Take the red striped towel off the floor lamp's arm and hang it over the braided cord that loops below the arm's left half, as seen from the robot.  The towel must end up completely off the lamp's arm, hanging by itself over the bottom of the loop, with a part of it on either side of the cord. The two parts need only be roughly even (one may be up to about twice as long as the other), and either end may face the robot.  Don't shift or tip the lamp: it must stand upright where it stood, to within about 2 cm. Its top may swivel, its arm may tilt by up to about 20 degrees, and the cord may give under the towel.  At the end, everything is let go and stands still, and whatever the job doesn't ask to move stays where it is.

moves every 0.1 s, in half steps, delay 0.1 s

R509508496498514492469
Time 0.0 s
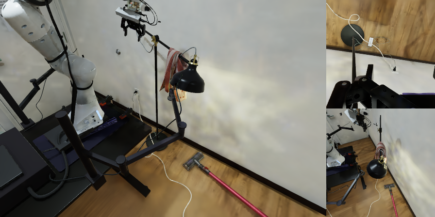C540 R455587521478597512409475535088e393508422

R520514493497528482469
R529520487497538475472
R530522481495544469482
R529522475496546467490
R528520473496548467500
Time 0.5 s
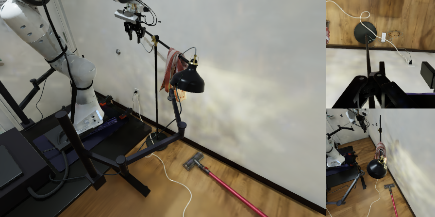C540 R460590522491599512415486551057e390508421

R529520471496548467500
R530520469496548467500
R532520470496548467500
R534522471496550467500
R534520471496550467500
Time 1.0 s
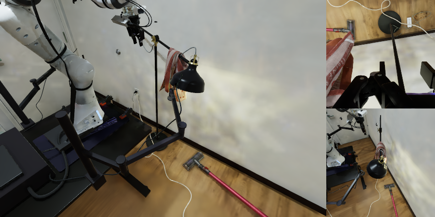C540 R466594519513599509432502574057e383509420

R533520473496548467500
R533520473496548467500
R535518472497548466500
R535518472497548466500
R537518473496548467500
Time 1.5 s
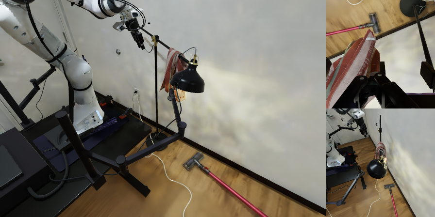C540 R471598516531595500456514589057e379510424

R536520475496548467500
R538520479496548467500
R539522481495548469500
R541524482495548469500
R541522482495548469500
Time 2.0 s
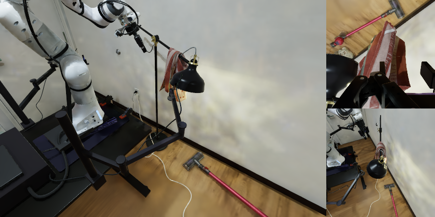C540 R477602512548586485491522597057e376510432

R540518484494548471500
R541516485494548471500
R540514487494548471500
R532508493493536480500
R531506495495534481500
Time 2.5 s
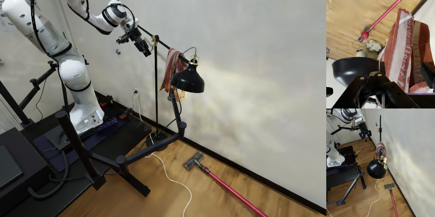C540 R482607508556577469521523595057e379509441

R530504497496532484500
R528504496495530481500
R522502499496522488500
R522502499496520488500
R520502498496522488500
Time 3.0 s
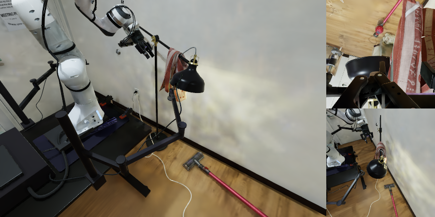C540 R486609507558569457541521589057e389508448

R524502496497524486500
R523504497497524486500
R519502500497518489500
R515500502497512493500
R511496502498508496500
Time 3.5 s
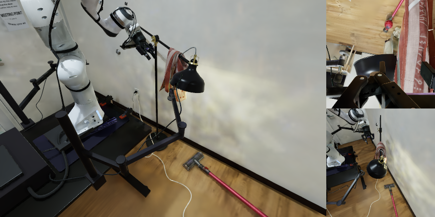C540 R488611506557564449553518583057e396508451

R508492502
R507490500
R507490500
R506492501
R504496500
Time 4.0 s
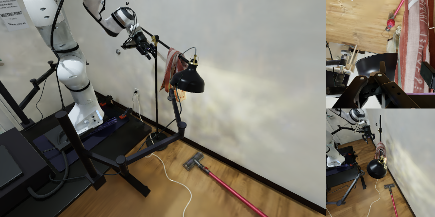C540 R489611506557564448555518581057e399508452

hold
hold
hold
hold
hold
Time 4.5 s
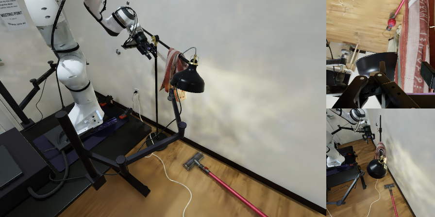C540 R489610506556563447556519581057e400508452

hold
R524516503
R548532505
R568550508501502503500
R577562511502504504500
R561554511501504505500
R555546505501504505500
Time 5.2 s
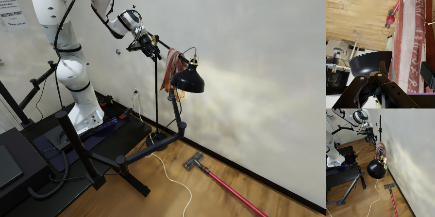C540 R498615506557562446556518581057e409509454

R549534499
R539522498
R534514490
R529512487
R526510488
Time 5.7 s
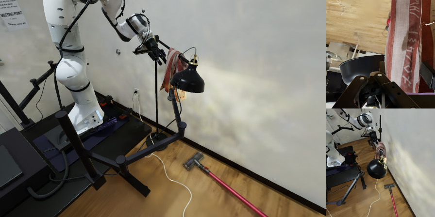C540 R506620506555563446557519580057e419512456

R522508490
R518510490
R516510489
R516510484
R519510481
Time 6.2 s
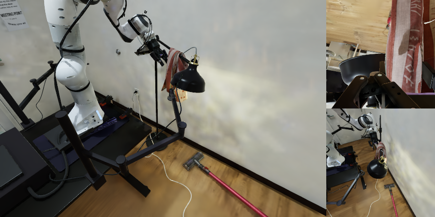C540 R509620504555562445558519579057e420512456

R517510480
R513510482
R507510485
R503510488
R503510488
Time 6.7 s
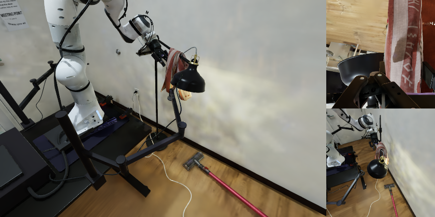C540 R511620502555563445558518579057e421512455

R502510489
R502510489
R502508489
R499504490
R498500492
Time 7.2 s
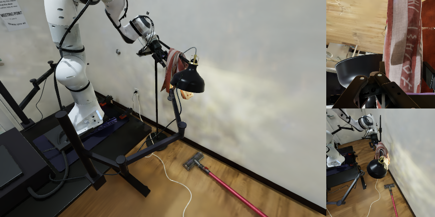C540 R512621502555563446557518580057e421512455

R497496493
R498494496
R498494499
R497492501
R498494503
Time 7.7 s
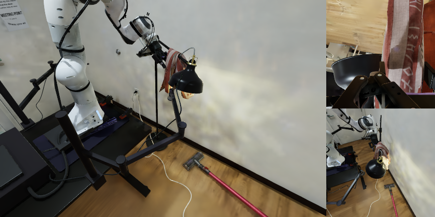C540 R512622500555564446557519580057e421512455

R498494503
R499498506
R499500506
R498502503
R498502503
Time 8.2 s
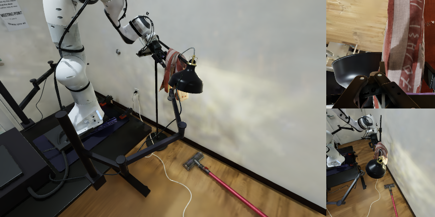C540 R512621500555563446557519580057e420512455

hold
hold
hold
hold
R499502502502500501460
